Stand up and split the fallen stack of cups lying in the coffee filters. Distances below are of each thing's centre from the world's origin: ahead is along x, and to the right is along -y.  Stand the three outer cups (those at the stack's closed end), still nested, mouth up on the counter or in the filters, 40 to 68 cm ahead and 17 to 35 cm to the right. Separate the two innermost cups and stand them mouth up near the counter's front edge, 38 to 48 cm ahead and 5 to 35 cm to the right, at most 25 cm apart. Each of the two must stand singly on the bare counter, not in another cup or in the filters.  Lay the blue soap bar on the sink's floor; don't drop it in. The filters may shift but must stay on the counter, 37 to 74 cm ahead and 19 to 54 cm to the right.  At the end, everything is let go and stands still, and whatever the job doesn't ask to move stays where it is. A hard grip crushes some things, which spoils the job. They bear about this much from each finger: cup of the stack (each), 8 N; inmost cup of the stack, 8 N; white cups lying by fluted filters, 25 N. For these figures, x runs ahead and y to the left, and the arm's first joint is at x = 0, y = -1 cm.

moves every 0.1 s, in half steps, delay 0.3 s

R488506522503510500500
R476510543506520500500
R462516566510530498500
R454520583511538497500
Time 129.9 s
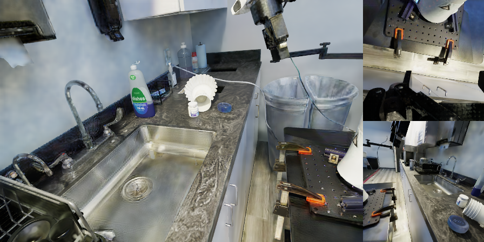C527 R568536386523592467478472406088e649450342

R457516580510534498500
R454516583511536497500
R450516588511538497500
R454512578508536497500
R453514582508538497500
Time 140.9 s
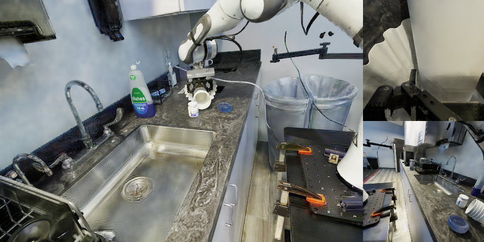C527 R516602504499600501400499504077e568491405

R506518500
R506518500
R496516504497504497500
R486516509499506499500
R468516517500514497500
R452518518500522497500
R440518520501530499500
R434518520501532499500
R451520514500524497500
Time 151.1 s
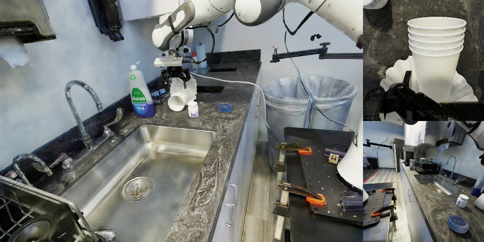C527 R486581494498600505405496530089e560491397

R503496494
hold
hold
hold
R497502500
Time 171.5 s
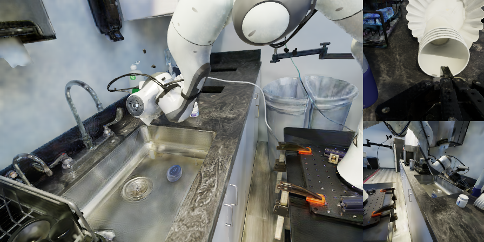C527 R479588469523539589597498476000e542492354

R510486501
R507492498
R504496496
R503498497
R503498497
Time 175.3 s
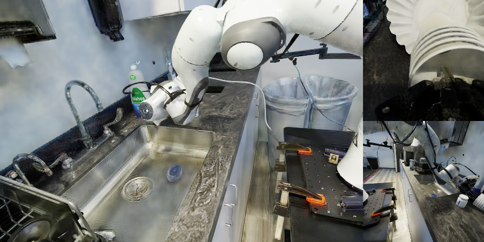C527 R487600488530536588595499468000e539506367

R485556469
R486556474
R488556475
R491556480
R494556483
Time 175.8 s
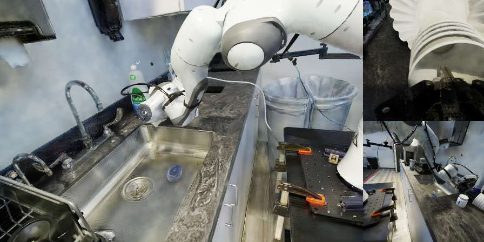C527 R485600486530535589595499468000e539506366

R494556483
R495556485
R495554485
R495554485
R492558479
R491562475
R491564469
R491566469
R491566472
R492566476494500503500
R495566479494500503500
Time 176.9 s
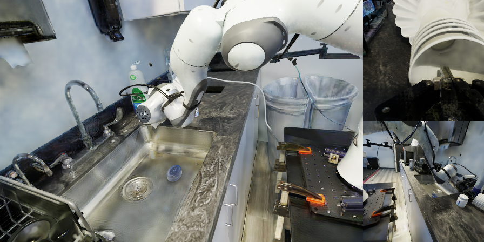C527 R485600484530535589595500468000e539506366

R494566480494500503500
R495566482494500503500
R495566482494500503500
R495566482494500503500
R495566482494500503500
R497546486494500503500
R498526490494500503500
R498506496492498503500
R499488499490498505500
R502488507490496505500
R503492517492496503500
R508500524493496502500
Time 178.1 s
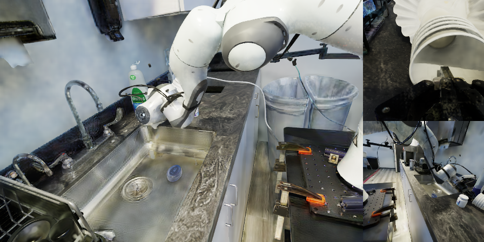C527 R484599484530535589595500468000e539505365

R509510531494496500500
R505524524496496499500
R500536517496496499500
R493556510496494499500
R489574506497494497500
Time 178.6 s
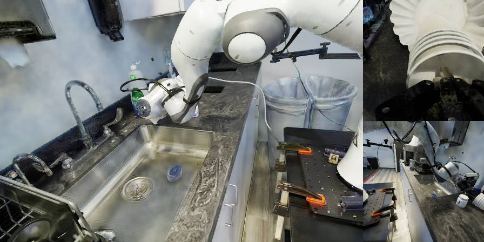C527 R486597487530538588595501467000e540503367

R489568506
R486572506
R487586505
R487588505
R486588500497496503500
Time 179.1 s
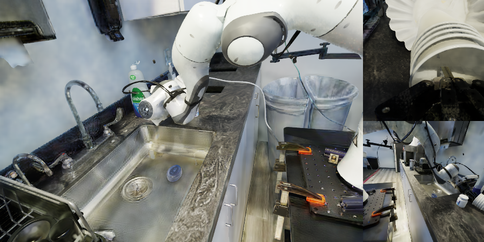C527 R487600487530538588595500468000e540504368

R486588495494494503500
R484590488494494503500
R482590481493494504500
R482590481493494504500
R481590477493494504500
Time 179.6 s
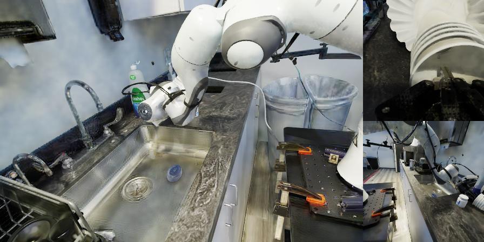C527 R487600487531536588595499467000e539506367

R479590469493494504500
R478590468493494504500
R478590462493496504500
R476590458492496506500
R478590460492496506500
R478590462492496506500
R481590468490496505500
R485590472490496505500
R486590474490496505500
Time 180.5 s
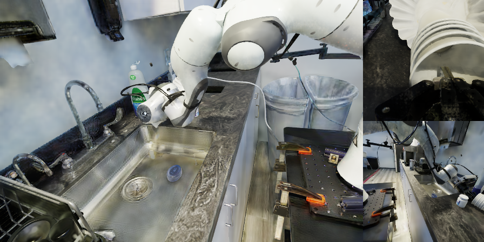C527 R486600486531535589595499468000e539506367

R486590474490496505500
R486590474490496505500
R486588474490496505500
R486560474490496505500
R486530474490496505500
R486500474490496505500
R488470475490496505500
R486460459492498503500
R484458447493498502500
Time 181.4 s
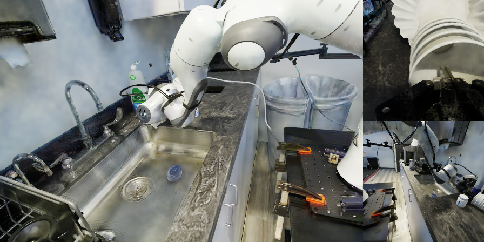C527 R485600484530535589595499468000e539504366

R484446430499498499500
R483434418507498496500
R492420429517500491500
R496410446524500489500
R503434473532514533518
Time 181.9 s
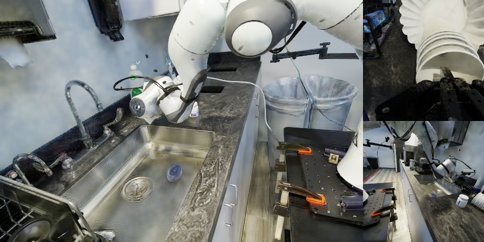C527 R480590476528537589595501470000e541498361

R507464493539526578518
R511486505543534612515
R512498508545538627505
R504504507545538636500
R497506503545538639500
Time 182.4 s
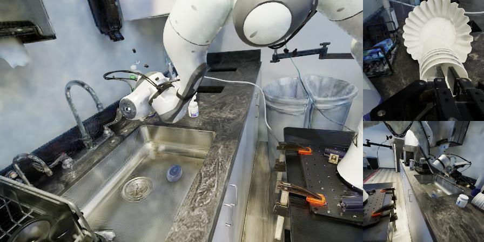C527 R479578469529527592587532463019e542493353

R492508503547538640500
R489508503548538641500
R487508505535526599500
R486508503522514559500
R485506505512504528500
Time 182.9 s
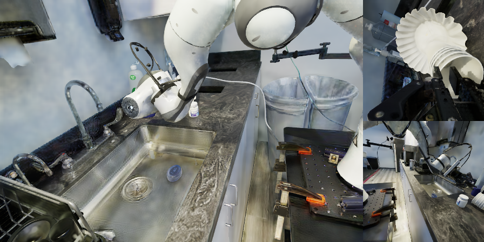C527 R481578469531527591518592466019e541493350

R486504506508500515500
R485504508505498510500
R486504506503498506500
R487504505
R490504502
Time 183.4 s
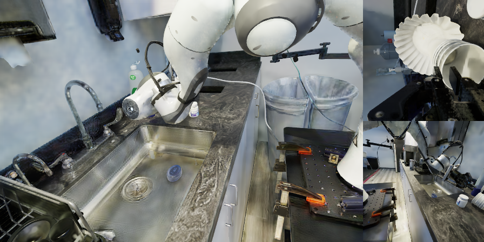C527 R481578469531527591493596474019e540495347

R490502502
R492500503
R494498503
R497498503
hold
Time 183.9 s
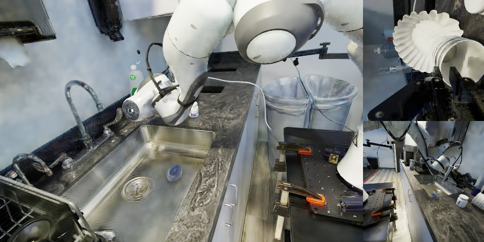C527 R480579469529526592492597475019e540497346

hold
hold
hold
hold
hold
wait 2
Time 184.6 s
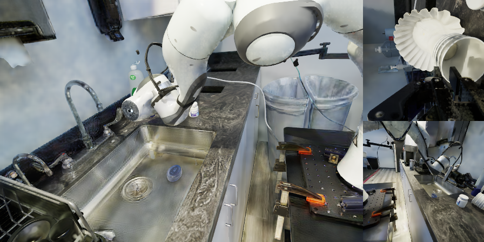C527 R479579470529525592492597476019e540498346

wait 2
R505504510499500499508
R508506521500500500508
R508506529500500500505
R504506525
R501508523
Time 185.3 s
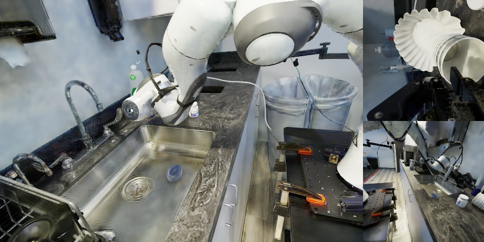C527 R480579470530526592492597476024e539498346

R498508520
R498508520
R498508520
R498508523
R498508520
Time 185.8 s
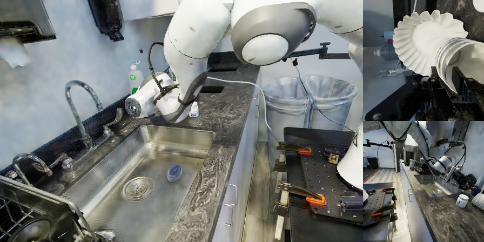C527 R482579474531526591492596475026e539498349

R496506516
R493504510
R492502506
R492500506
R493500504
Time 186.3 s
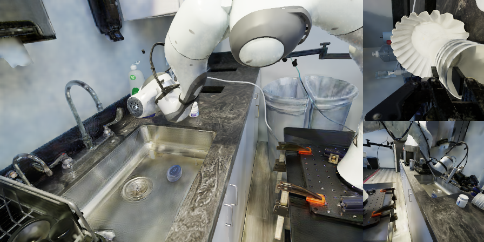C527 R483581477531527591491596475026e539499351

R493500504
R495500506
R496500504
R499498504
hold
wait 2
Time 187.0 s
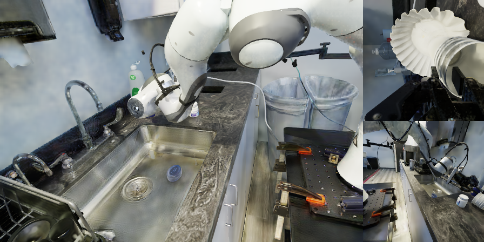C527 R482581477530526592493597475026e539500351

hold
R500498500501502501476
R500498500501502501476
R500498500501502501480
R503500500501502501490
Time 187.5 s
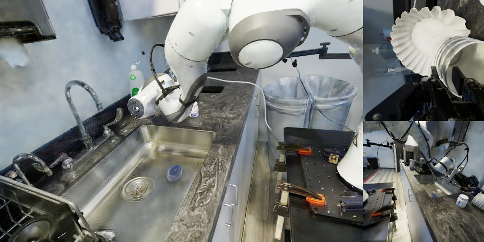C527 R482581478529526592493597475023e539500351

hold
hold
hold
hold
hold
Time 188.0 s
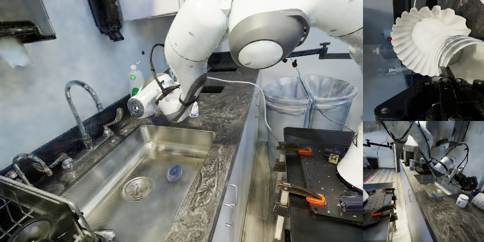C527 R482581478529526592492597476003e539500351

hold
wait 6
R500500497500500500514
R500500497500500500507
hold
R500500497500500500495
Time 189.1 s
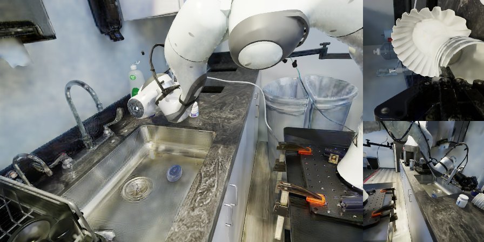C527 R482581478530525592492597476005e539500351

hold
hold
hold
hold
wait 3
R501500501500500500493
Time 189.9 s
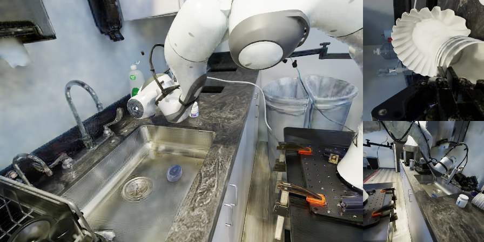C527 R482581477530525592492597476010e539500351

R501500501500500500493
R501500501500500500495
hold
hold
hold
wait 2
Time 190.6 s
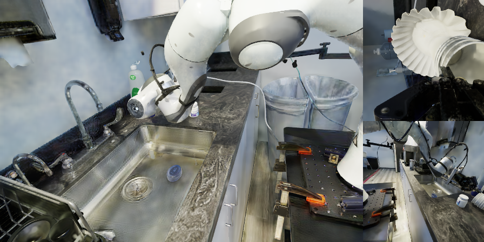C527 R482581478530525592492597476003e539500351

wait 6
R500500500500500500514
R500500500500500500507
hold
R500500500500500500495
hold
hold
hold
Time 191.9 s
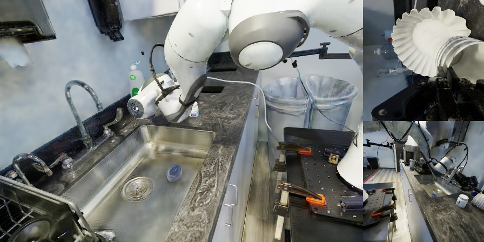C527 R482581478530525592492597476010e539500351

hold
hold
hold
hold
R500502503
R502502504
R502502504500500500493
R502502504500500500493
R502502504500500500495
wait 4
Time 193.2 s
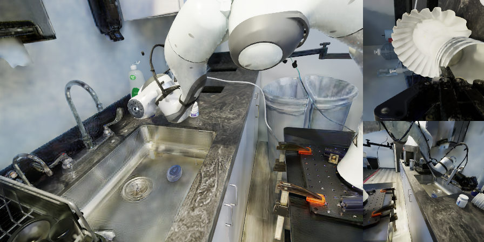C527 R482581478530525592492597477003e539501351

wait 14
R497500500499498499514
R497500500499498499507
hold
R500498500500500500495
hold
hold
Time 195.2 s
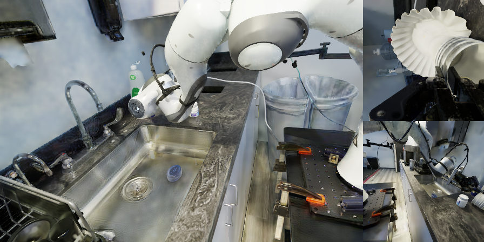C527 R482581478530525592492597476009e539501351

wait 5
R500498500500500500493
R500498500500500500493
R500498500500500500495
hold
hold
hold
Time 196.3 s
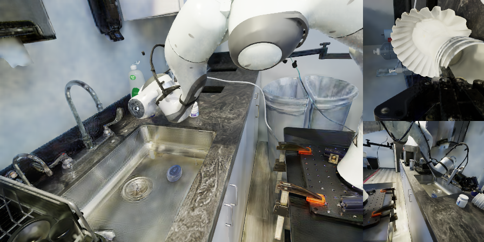C527 R482581478530525592492597476003e539501351

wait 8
R501500499499500499514
R501502499499500499507
hold
R501502499499500499495
hold
hold
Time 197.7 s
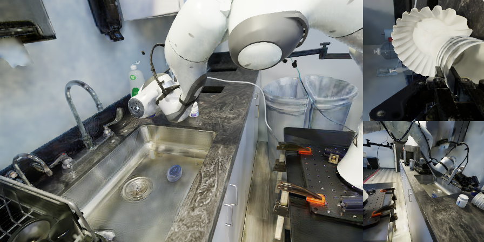C527 R482581479529525592492597476012e539500351

hold
hold
hold
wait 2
R501500501
R504502504
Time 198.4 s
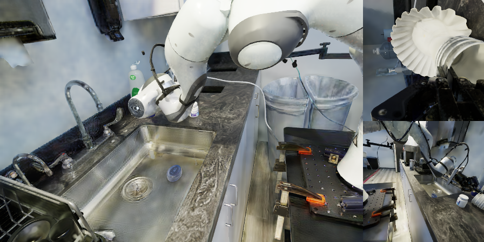C527 R482581478529526592492597476010e539500351

R504502504500500500493
R503502503500500500493
R501502501500500500495
hold
hold
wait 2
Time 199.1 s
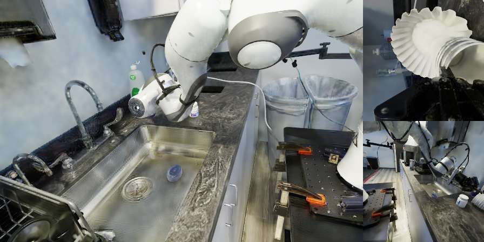C527 R482581479530526592492597476003e539500352

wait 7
R500500500501500501514
R500500500501500501507
hold
R500500500501500501495
hold
hold
hold
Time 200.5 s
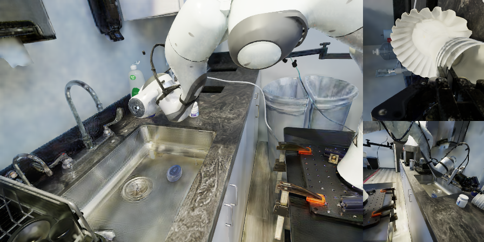C527 R482581479530526592493597476010e539500352

hold
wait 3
R497500500501500499493
R497500500501500499493
R497500500501500499494
hold
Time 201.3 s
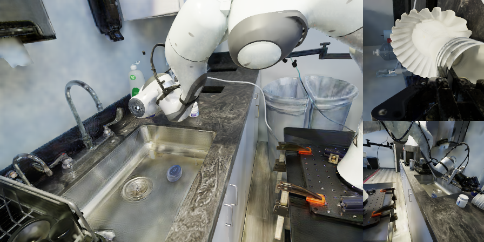C527 R483581479530526592492597476008e539500352

hold
hold
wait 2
R499496501
R499496501
R499496501
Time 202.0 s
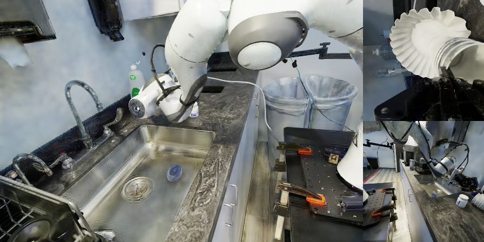C527 R482581479530525592492597476002e539501352

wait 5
R494494478497500500498
R486490454493500502498
R478484427489500503498
R476480406485500505498
R479480395479502505498
